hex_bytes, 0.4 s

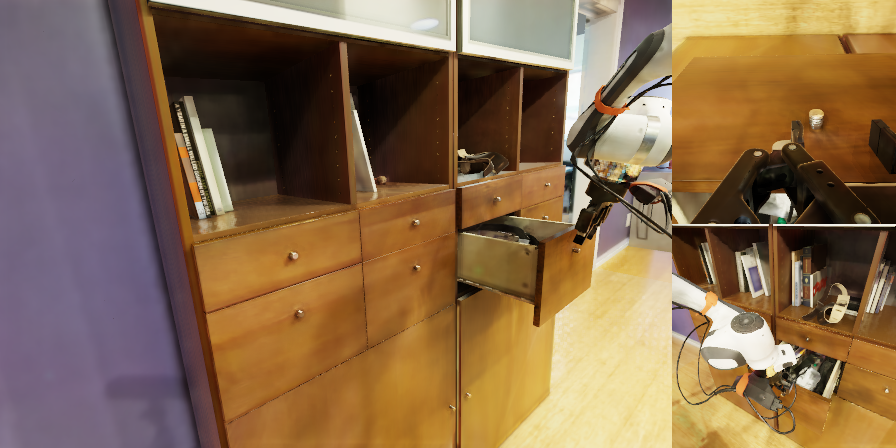R 630 276 827, -13 96 25, -82 3 -57, 54. Camera 474, -2 22 98, 100 8 0

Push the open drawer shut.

6807F687F80879880B637
